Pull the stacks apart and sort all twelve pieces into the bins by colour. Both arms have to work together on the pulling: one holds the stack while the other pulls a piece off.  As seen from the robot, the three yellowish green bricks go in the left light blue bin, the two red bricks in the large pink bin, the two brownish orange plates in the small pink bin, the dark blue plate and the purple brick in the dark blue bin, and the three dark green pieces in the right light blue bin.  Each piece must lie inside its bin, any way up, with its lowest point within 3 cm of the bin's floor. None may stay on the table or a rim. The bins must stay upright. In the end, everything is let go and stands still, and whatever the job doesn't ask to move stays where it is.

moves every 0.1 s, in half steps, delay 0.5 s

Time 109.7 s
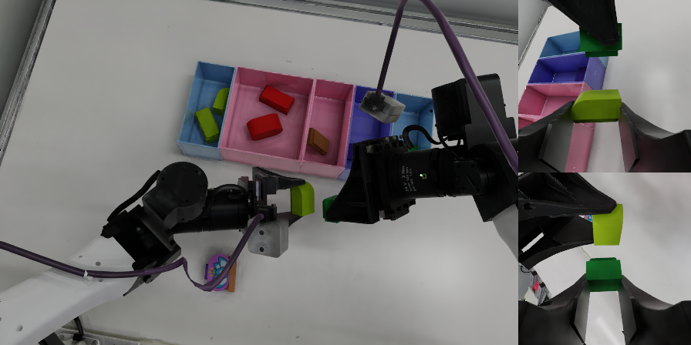C575 R535640273429570508568564536031 L524647276597520510501538408047

R636546628561416411490 L460560628497474571490
R627542636553420415490 L443558612496478576490
R621540637548426418490 L431558600494482578490
R590552619539448439490 L414554581492486578490
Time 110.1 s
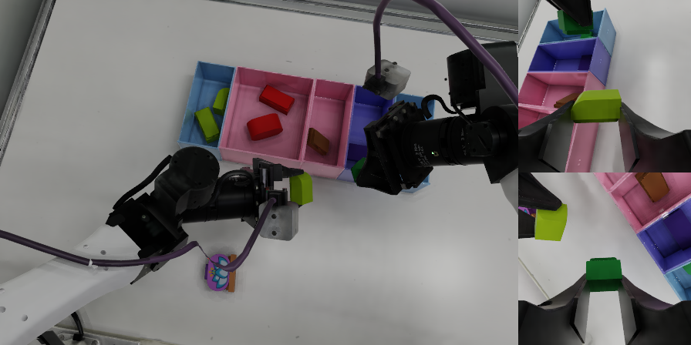C575 R551646292447583520565524572031 L524651286593534517504537407047

R561562602532470460490 L402550570490490580490
R532576564521484478490 L387542552487494581490
R516594534510492488490 L379534541485498581490
R509602505499494494490 L370528525481502582490
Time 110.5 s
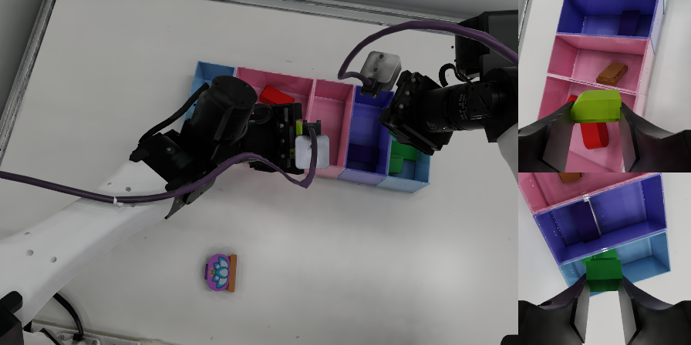C575 R569653311472592529535482592031 L521654309576558530506540408047

R509600494493498495490 L364522513478506580490
R509574493493498497490 L380510525487506569490
R511554490 L397498541497508557490
R509532493498500498514 L426518532498506541490
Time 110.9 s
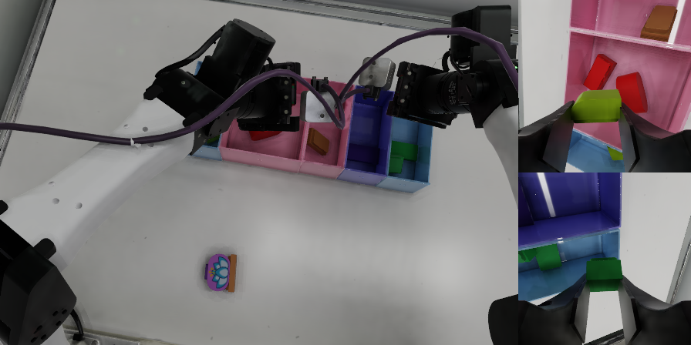C575 R576663322481591536519467593031 L510657325551579534499540408047

R507522493498500498514 L448540516496506527490
R504512497500500498513 L467572499493504517490
R501512496 L481592497496504511490
R501512496 L482600491493504509490
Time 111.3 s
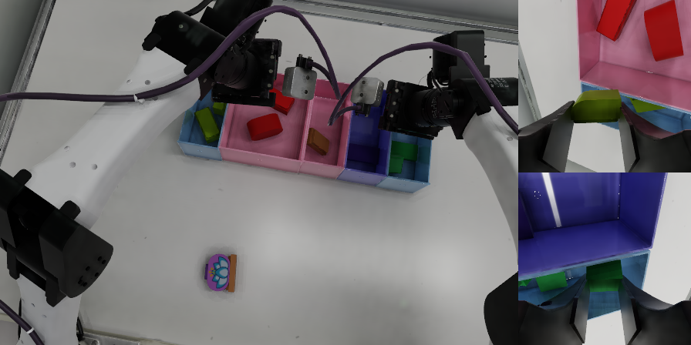C575 R576675321482593533518470594031 L496656334525591532489536407047

R501512494 L482586489493504507490
R501512494 L483550495497504505490
R501510494 L485532494496502503490
R502504498 L489526492496502503514
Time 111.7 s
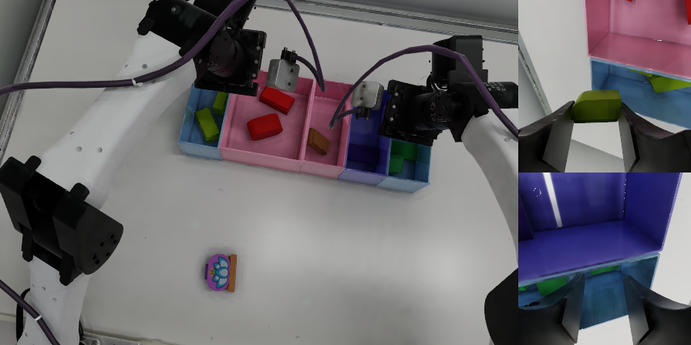C575 R577676321482593533518470594044 L489663337516594531485533407047

L488526488495502505514
L488526486493502505514
L490520487495504505500
L494516487494504503500
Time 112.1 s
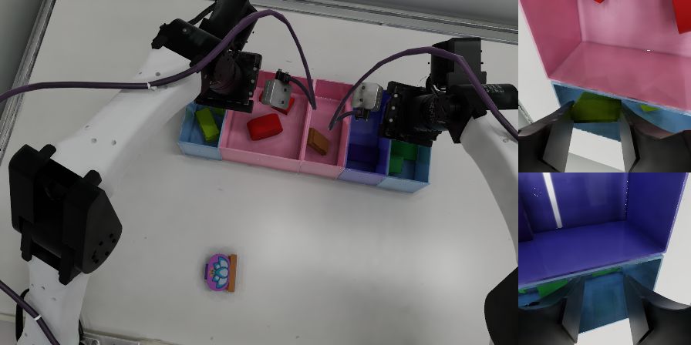C575 R577677320483593532518471594044 L487672336514595529484531406047

L494516487494504503500
L494514487494502503500
L497508492
L499502494
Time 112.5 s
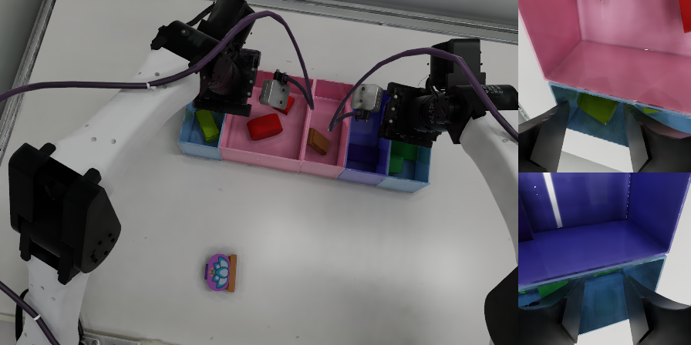C575 R577677320483593532517471594044 L486673336513595529484531406059

L499500496
hold
hold
hold
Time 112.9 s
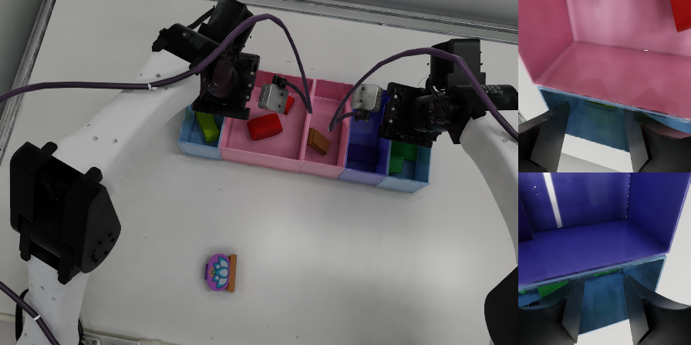C575 R577677320483593532517471594044 L486675335512596527482529406059

hold
hold
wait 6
R498496488496500501500 L498494490498500500500
R498490476492500499500 L495490481494500503500
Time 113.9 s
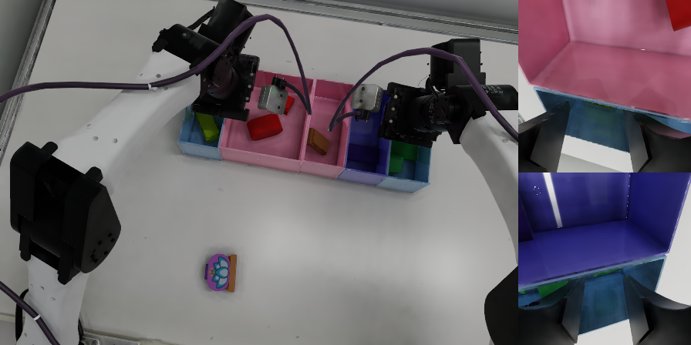C575 R577677320483593532517471594044 L486676335512596526482528406059

R496464464488500500500 L491466469492502503500
R497440454486502500500 L492438465492502503500
R486404464494504501500 L489402481502504500500
R475366484505504503500 L487366506513508492500
R441360475509506507500 L454354515519506489500
R412372455509508509500 L421362511519506489500
R374410419499504508512 L407396501513500494500
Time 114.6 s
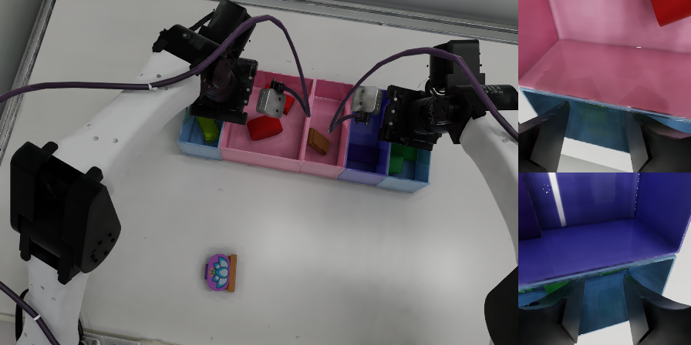C575 R577679316483595526517477596044 L484677331509597521481522404059

R356444393491504509512 L413434489508496497500
R355474379485504506517 L458466488
R363484378483506505509 L491484491
R370486383485508504515 L510484496504506497500
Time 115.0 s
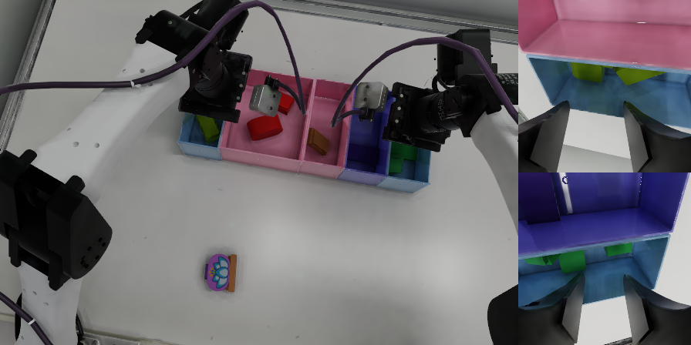C575 R574666314482595527519476595044 L479663331511597523480525405059

R371484387486510504510 L512480498504506497500
R371486387488510502516 L510480498504504497500
R371490387488510502510 L510480498504504497500
R371496387488508500513 L510480500504504497500
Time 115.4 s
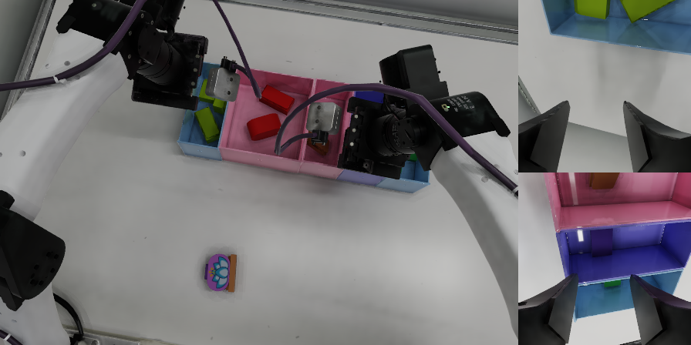C575 R550663298479596519515484598063 L466657330510596525484526405059

R374500384488508498507 L510480500506502497500
R377508388489508496506 L508480501506502497500
R379520388487508492500 L509482503
R380532397487504492500 L505490503
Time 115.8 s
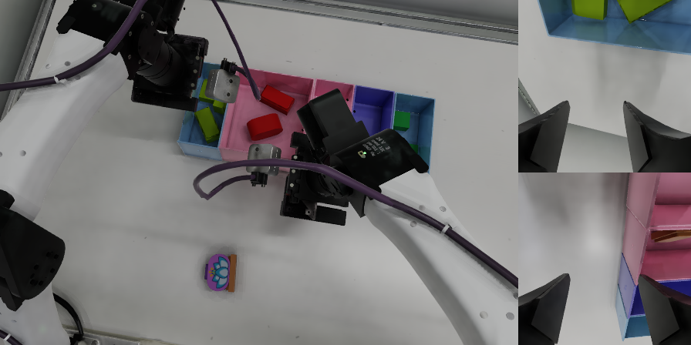C575 R528665281479597511513492599081 L466657330511596524483526405059

R382534405489502492500 L503500504
R406522430495500495500 L501506504
R425508451500498498500 L501506504
R460496478 L501506504
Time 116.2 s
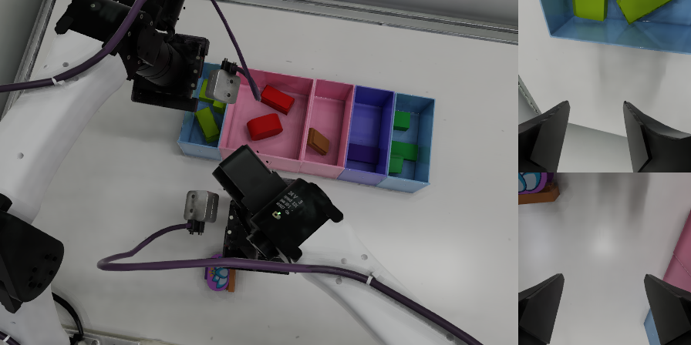C575 R508667263480598505510497599088 L467654330512596526483528405059

R479488493 L501506504
R494486503502506500500 L501506504
R496488503 L500506502
R496488503 L500506500
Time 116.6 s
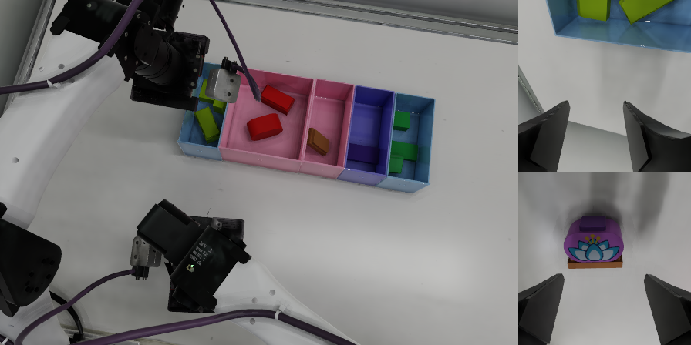C575 R490674250483598499504502600088 L467654330512596526482528406059

R496488503 L500506500
R496490501 L500506498
R500494500 L498506498
L498506498
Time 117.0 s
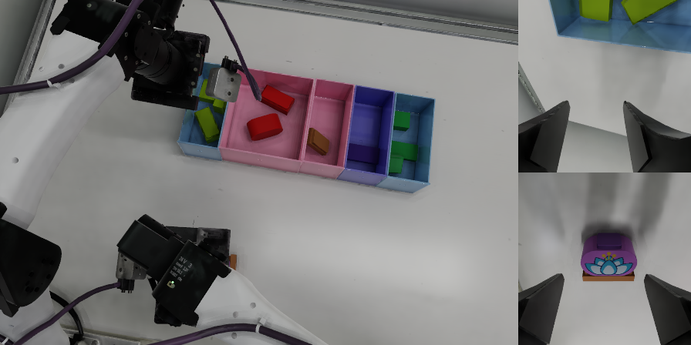C575 R488674248482598499504501600088 L467654330513595527483529406059

L498506498
L498506498
L498506498
L498506498
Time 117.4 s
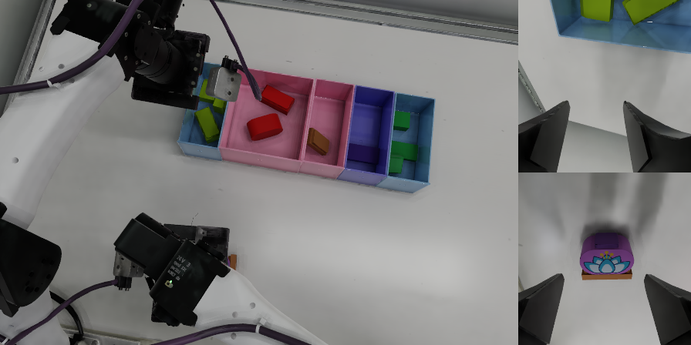C575 R488673249482598500506501600088 L467654330513595527483529406059

R491508507501498504500 L500506498
R484516513503498506500 L500506498
R482536515503498506500 L500504500
R482552517505498505500
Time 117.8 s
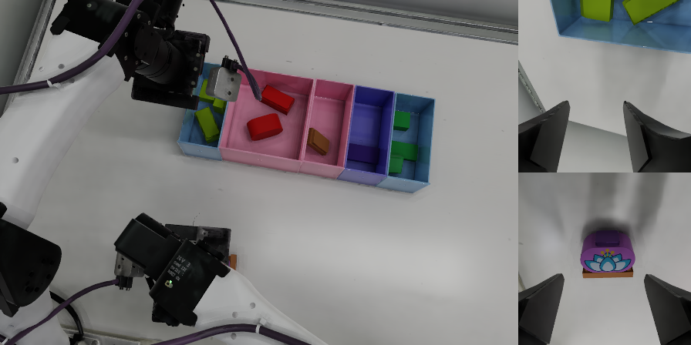C575 R488673249483599500506501600088 L467654330513595527483529406059

R490558514503498504500
R503564506
R512556498498498498500
R514544498497498496500
R508528501
R507518503
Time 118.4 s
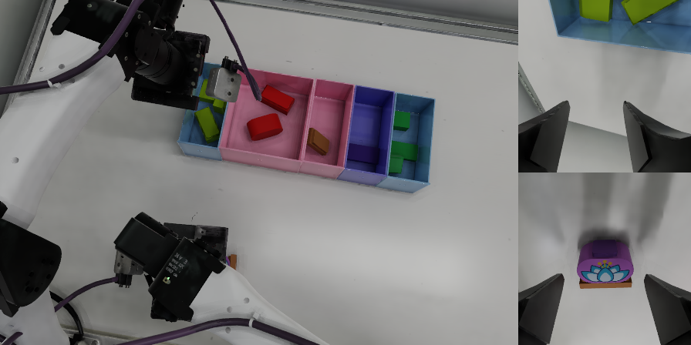C575 R486677250482598501506500600088 L467654330513595527483529406059

R507514503
R509514503
R509514503 L500496500
R509514503 L500496500
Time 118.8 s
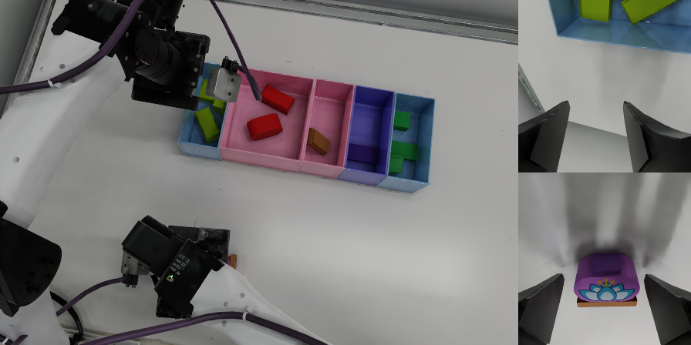C575 R487683249484599499506502600088 L467654330513596527483529406059

R509512503500498500460 L500496500
R504506501500498500460
R500502502500498502460
R500500500500500502460
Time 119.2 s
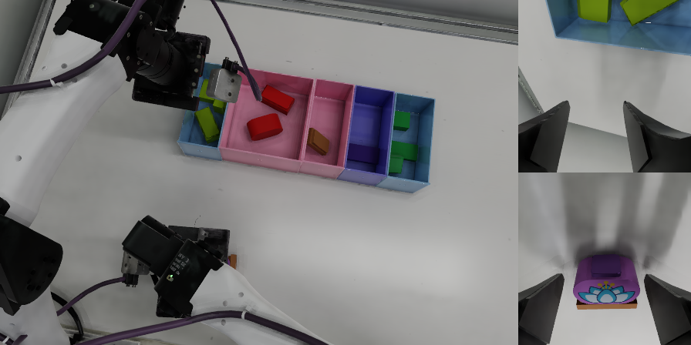C575 R487684249483599500506501600088 L467655330512596526482528406059

R500500500500500502460
R500500500500500502460
hold
hold
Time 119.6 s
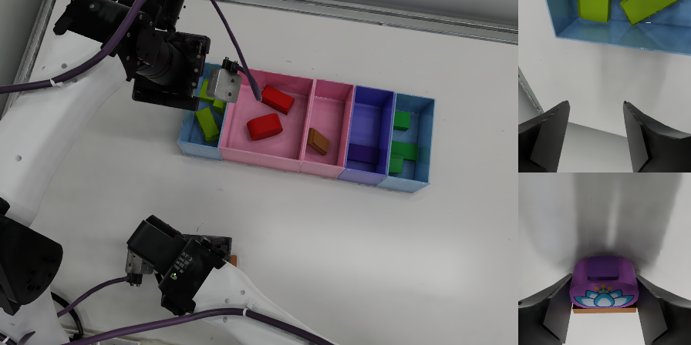C575 R488685250484599499506502600063 L467655330512596526482528406059

hold
hold
hold
hold
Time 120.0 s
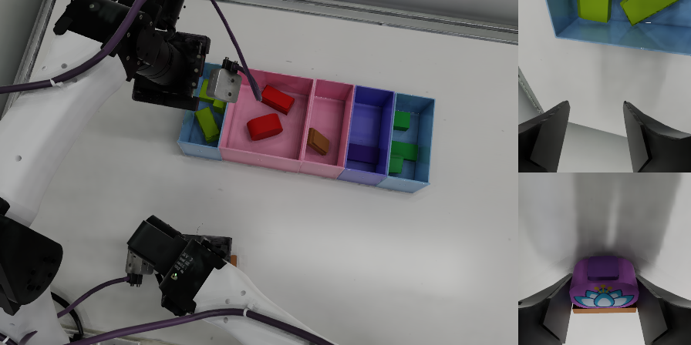C575 R488685250484599500506501600063 L467655330512596526482528406059

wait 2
R509488493497500494490
R518478485493502491490
R518444485491514493490
R514412486487528496490
R512392500481562507490
R504382515478594518490
R522394527471622523490
R534400535465638524490
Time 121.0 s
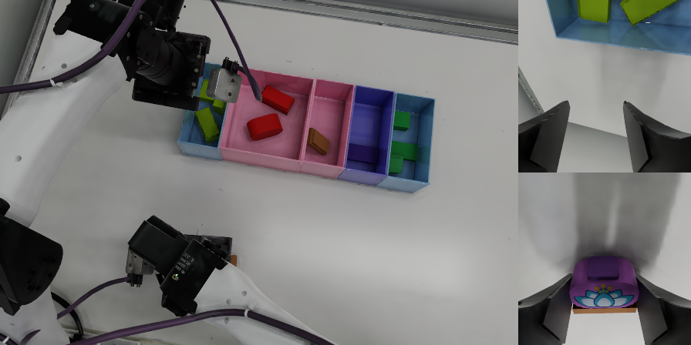C575 R489685249484599499506502600063 L467655330512596526482528406059

R538406538461642524490
R542416534457642523490
R541426530453638524490 L519496479491476483500
R538428533451638524490 L539494455480452465500
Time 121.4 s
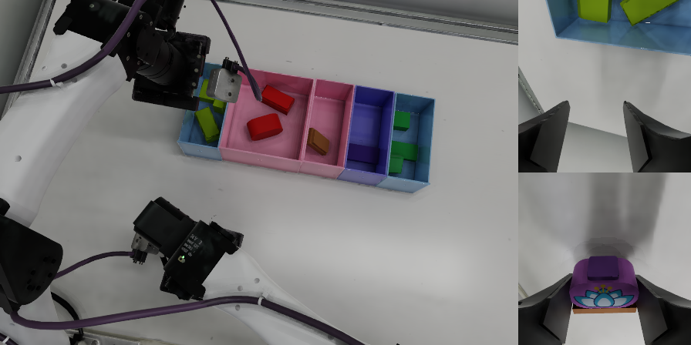C575 R493677253481598496538511592063 L467655330512596526482528406059

R535424539452636528490 L578482419464420441500
R536420547452636530490 L612466389452398425500
R536420549450636530490 L633446370440388418500
R538420551448634532490 L642432358432384416500
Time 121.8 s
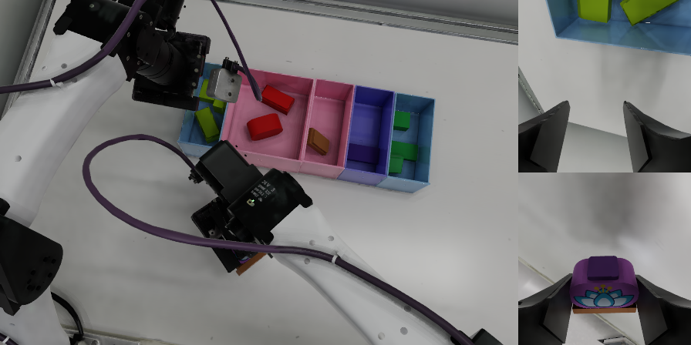C575 R503669261470595496585528544063 L467655330512596526484528405059

R539422553447632535490 L637434353416388420500
R541424554445630537490 L633442357405392424500
R545426552449620534490 L635446369398400431500
R546430549455612534490 L636446373393406436500
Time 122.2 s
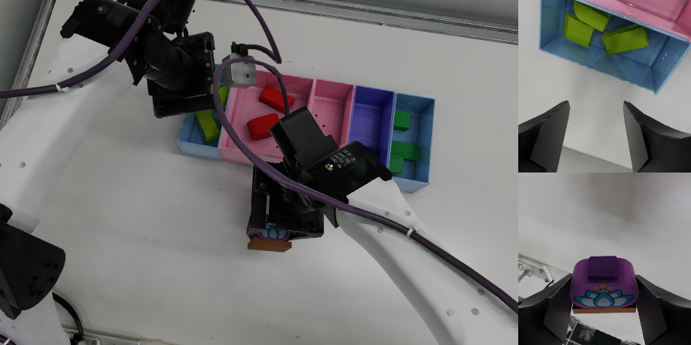C575 R514664269460592499589538476063 L479652319528594520527512404059

R535440531468580525490 L630450384398420447500
R525450516481552519490 L621454396406430454500
R505456507490526514490 L600478427434456468500
R492462501496514511490 L581502451458476478500
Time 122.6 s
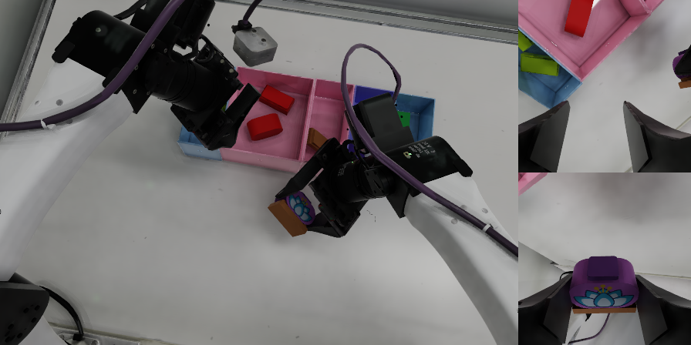C575 R524659277450587506550534420063 L497643299552585508567466434059

R488464498499508508490 L557514477477490485500
R488466498499506506490 L539524490487496492500
R487464496501504506490 L522526499489498494500
R488462498501502506490 L514528500489500496500
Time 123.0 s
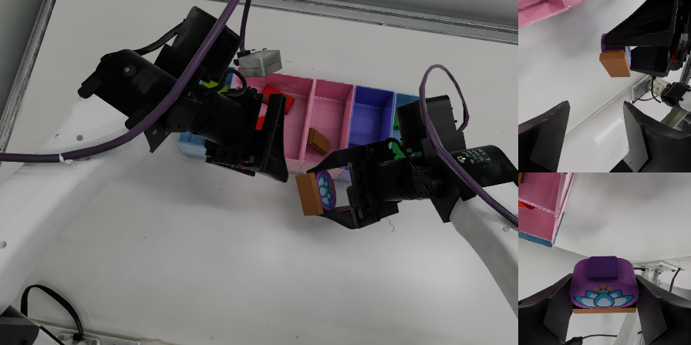C575 R531656281447584512518525405063 L514640282566575494573434482059

R487466496 L510528498491502497500
R491474497 L508526497491502497500
R494482499 L506524497491502497500
R496490503 L506524497491502497500
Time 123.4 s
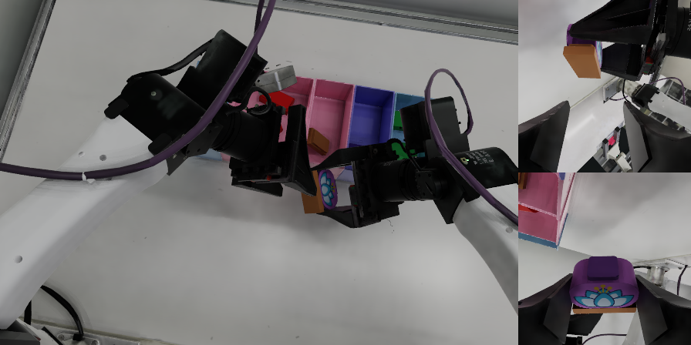C575 R531656281447584512516524404063 L521639279570571492571430489059

R498494500 L506524497494502499500
L502518500
L502506500
hold
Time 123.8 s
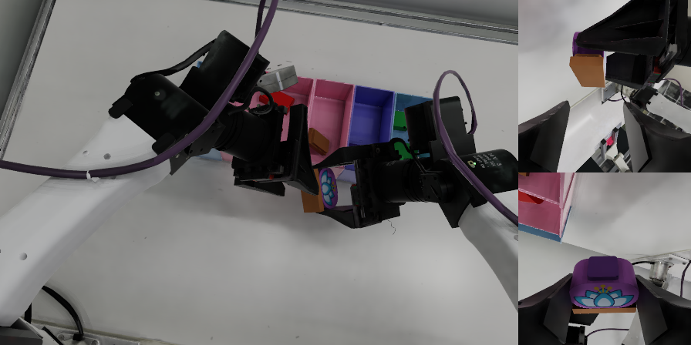C575 R530652281445582513514525404063 L521640279570571492570430490059

hold
hold
hold
hold
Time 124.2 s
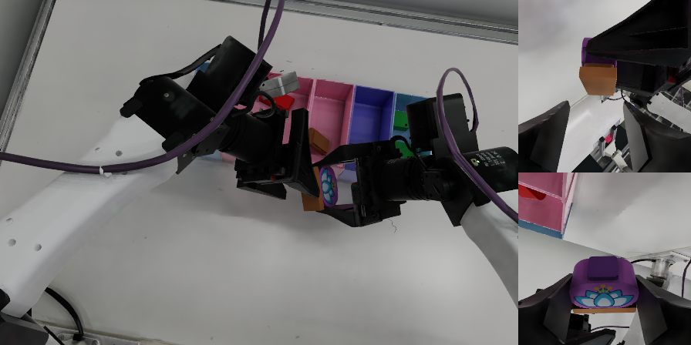C575 R530651281445582513513524404063 L522643279570571489570429492059

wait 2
L507498507503498495500
L516498512505498493500
L524504512506496489500
L530510511506498489500
L525516502503498491494
L518514497501500496494
L512510498500502498495
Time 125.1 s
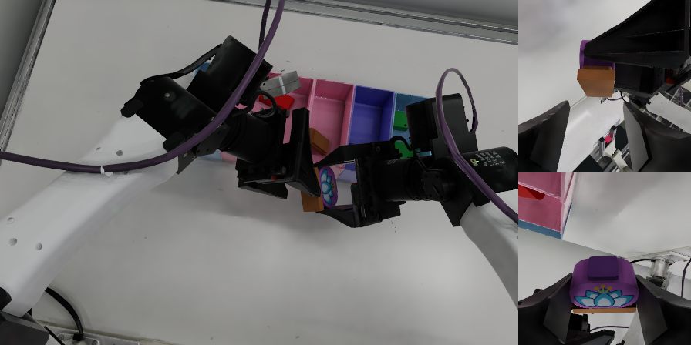C575 R530651281445582513514524404063 L523643279571570490569428492059

L508506499
L506504501
L506504501
L506504501
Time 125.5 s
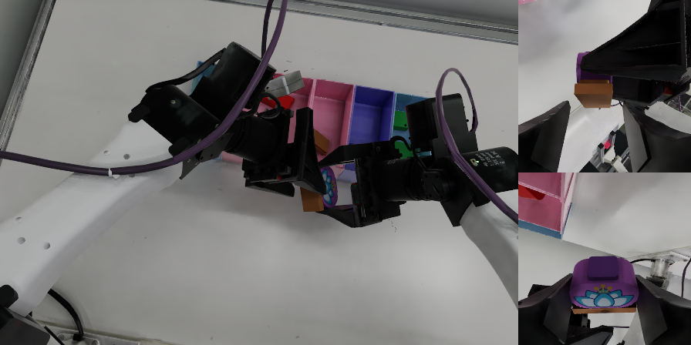C575 R530651281445582513514524404063 L525645280573567492567426492054

L506504501
L506504501502500498460
L506500501502500498460
L504496501502500498460
L502498502502500500471
L502498502502500500471
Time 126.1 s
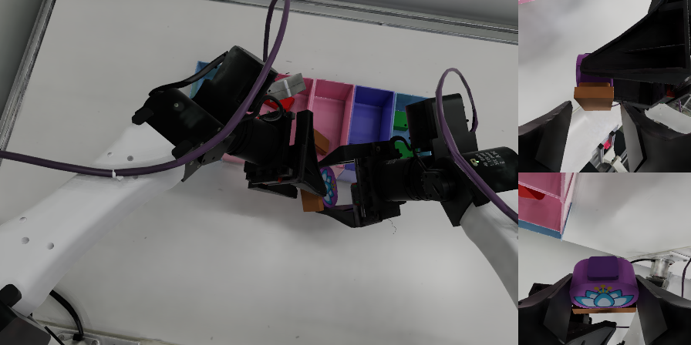C575 R530651281445582513514524404063 L525646280573568491567426492054

L502498502502500500471
L498496500
L494492499
L485486494
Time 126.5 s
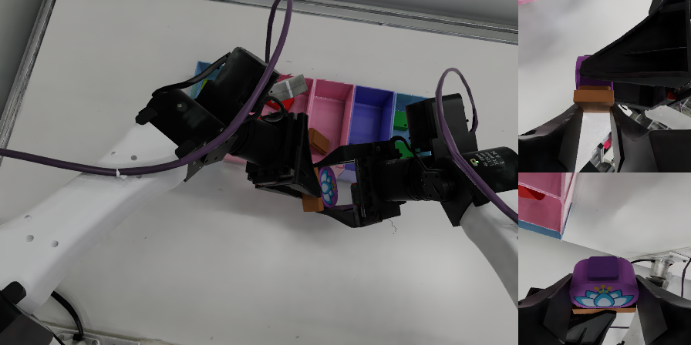C575 R530651281445582513514524404063 L526646280574567491567426492031

L476478492
L465468485
L454460481
L450456480
R505504505 L452456479
R509508507501504496490 L461460482
R507508505 L467468485
R505506503 L472480490
R504504499 L474488492
